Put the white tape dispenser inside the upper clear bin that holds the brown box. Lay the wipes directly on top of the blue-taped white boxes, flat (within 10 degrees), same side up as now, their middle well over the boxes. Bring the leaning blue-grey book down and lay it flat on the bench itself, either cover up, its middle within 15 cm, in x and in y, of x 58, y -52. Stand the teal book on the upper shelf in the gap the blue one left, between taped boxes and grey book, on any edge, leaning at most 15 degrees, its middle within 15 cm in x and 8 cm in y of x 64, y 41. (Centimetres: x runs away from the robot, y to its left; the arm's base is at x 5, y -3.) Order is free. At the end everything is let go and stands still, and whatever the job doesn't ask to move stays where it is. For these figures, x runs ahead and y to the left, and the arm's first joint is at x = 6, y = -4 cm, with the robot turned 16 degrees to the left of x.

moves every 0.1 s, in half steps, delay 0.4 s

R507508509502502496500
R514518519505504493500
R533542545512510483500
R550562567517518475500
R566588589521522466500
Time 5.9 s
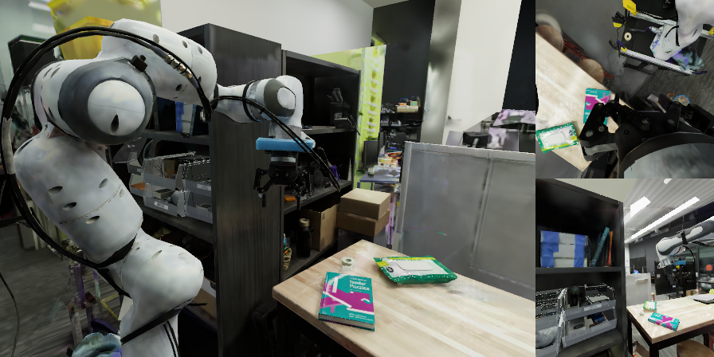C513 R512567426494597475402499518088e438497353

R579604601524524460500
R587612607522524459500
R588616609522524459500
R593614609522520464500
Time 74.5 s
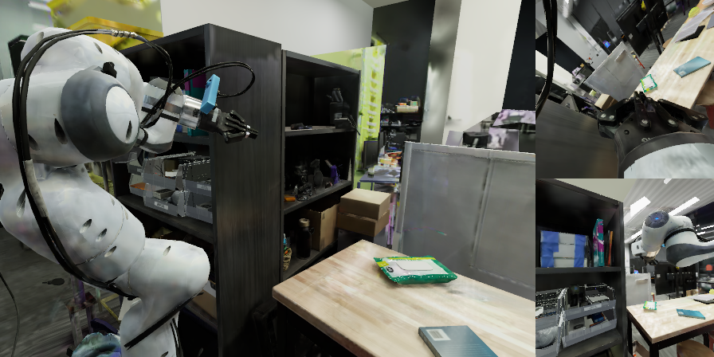C513 R498521471591535524495564423005e435504336

R659626561535554541500
R662626565534556538500
R664626568534558532500
R666626571535558530500
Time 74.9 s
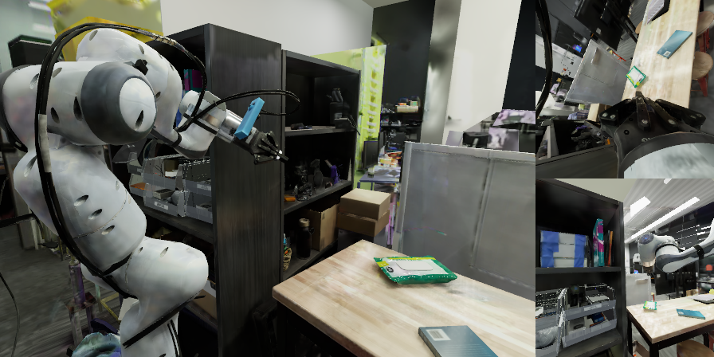C513 R524544473583556508458570443000e439498353

R669624568535558524500
R670622566537558520500
R674618561541558515500
R677616558544556514500
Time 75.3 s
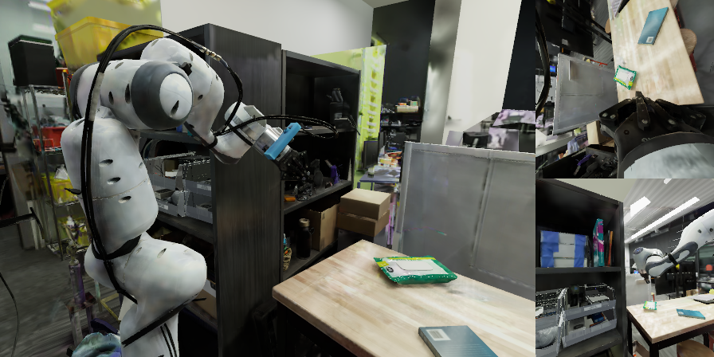C513 R543561478573568496435568467000e447495373

R683614550547554511500
R685610544549554508500
R689606535554552506500
R691604532557550505500
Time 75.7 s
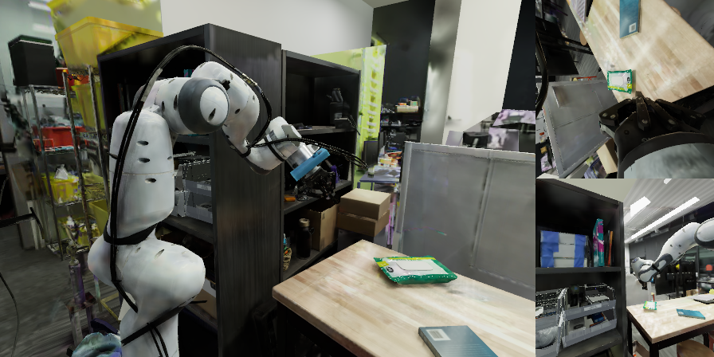C513 R569583486561578487421562505000e462502399

R694602524561548504500
R696600519564546503500
R695598512567544505500
R694596509570542508500
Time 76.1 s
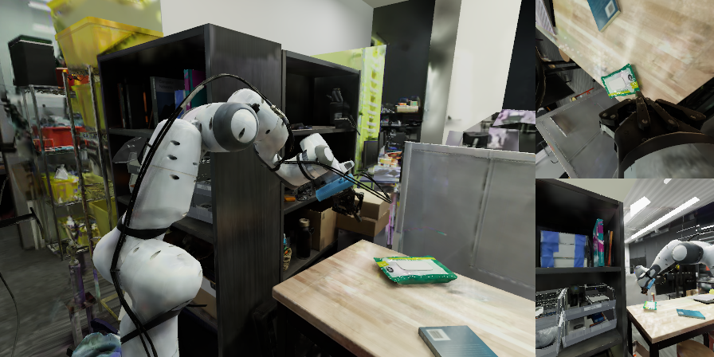C513 R593602489552585492424551542000e478514413

R681586503568538509500
R670574503564534508500
R637550504550524504500
R607528509539516499500
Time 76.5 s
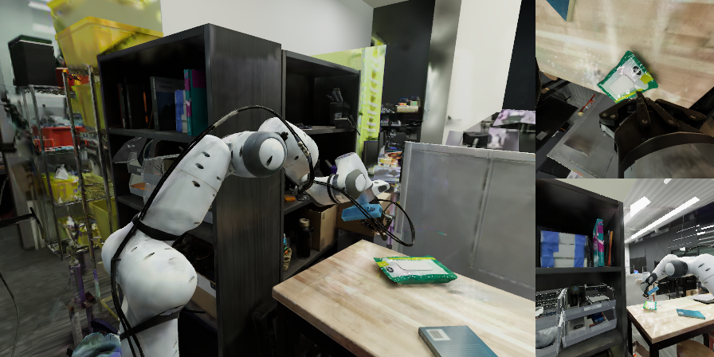C513 R618619489547588506436529571000e494532417

R572504515526508496500
R544486519516502494500
R529476519509498493500
R520474513505496493500
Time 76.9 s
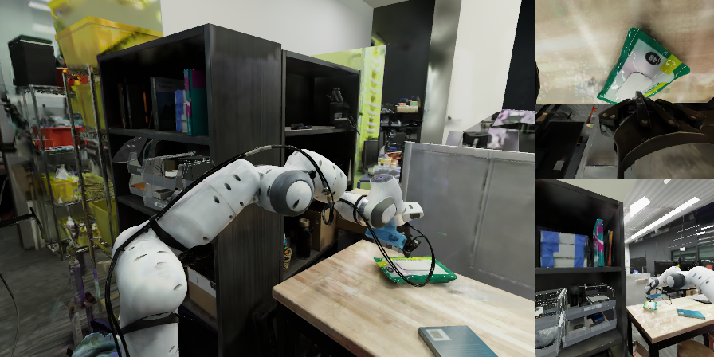C513 R636633486543588521449504586000e508549415

R517476505502496494500
R515480500502498494500
R512484497
R509492495
